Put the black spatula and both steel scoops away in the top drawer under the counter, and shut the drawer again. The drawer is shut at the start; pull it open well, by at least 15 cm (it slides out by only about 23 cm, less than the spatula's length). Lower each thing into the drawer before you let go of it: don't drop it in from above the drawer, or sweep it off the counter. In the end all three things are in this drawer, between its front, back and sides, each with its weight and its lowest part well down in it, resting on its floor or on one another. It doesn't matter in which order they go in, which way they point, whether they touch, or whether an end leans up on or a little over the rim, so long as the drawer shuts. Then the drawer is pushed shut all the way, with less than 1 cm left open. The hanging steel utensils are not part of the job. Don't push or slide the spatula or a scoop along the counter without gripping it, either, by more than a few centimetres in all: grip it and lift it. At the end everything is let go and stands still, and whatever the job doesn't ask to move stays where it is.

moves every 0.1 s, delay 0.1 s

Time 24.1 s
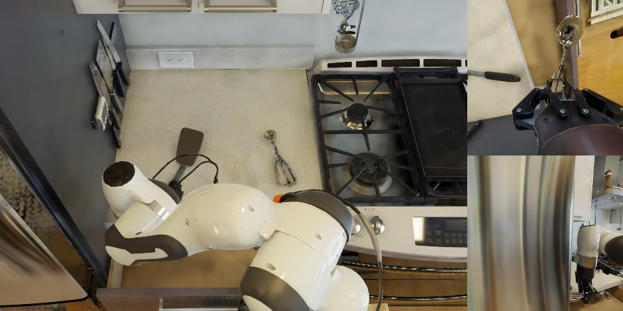C556 R441793371500600501476501403041e526668312

hold
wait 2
R500512500
R500523500500501500490
R499541500500502500490
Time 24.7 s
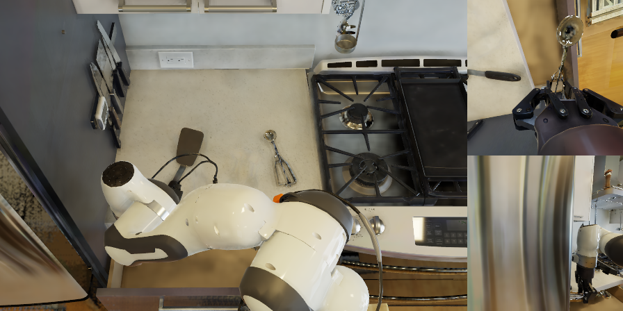C556 R441794371500600502476502403041e525669312

R499556500500503500490
R499566499499503500490
R499570499499503500490
R499571500499503500490
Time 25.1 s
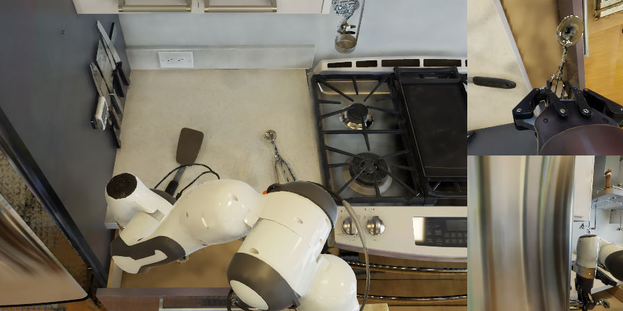C556 R441807371501600502474503403041e520671319

R498570500499503501490
R498567500499506501490
R497565500499510501490
R496563501499513501490
